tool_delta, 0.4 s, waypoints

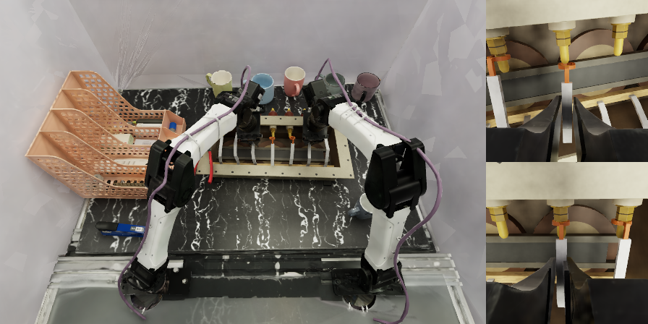R 208 754 528, 1 92 40, 100 2 -7, 10. L 21 745 524, 24 89 38, 97 -22 -11, 9. Camera 847, -2 86 51, 100 2 0

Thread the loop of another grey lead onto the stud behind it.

R508498506500502498490 L520497518501507500491
